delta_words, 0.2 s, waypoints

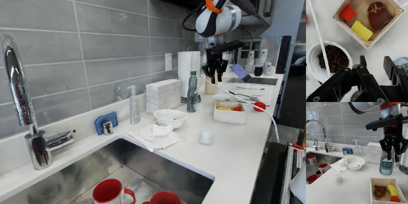R 317 158 810, 19 98 4, -93 19 -30, 32. Camera 338, -1 31 95, 100 4 0

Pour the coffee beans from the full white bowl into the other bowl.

R right 31 down 52 away 76 tipaway 2 cw 1 tipright 3 open 1
